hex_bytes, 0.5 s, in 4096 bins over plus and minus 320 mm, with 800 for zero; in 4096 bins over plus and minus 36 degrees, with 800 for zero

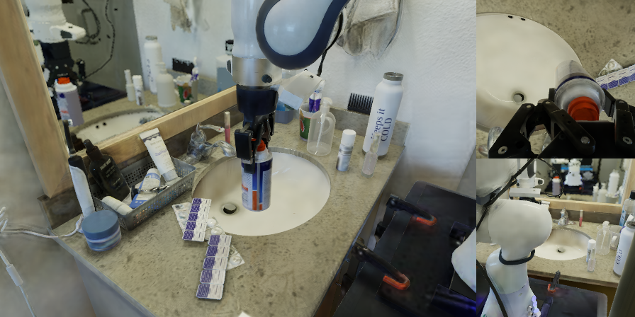R 39 340 554, 3 100 -3, -44 -2 -90, 65. Camera 498, 0 51 86, 100 0 0

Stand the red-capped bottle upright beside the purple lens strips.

905B0A83D7FC7F36D1B6C
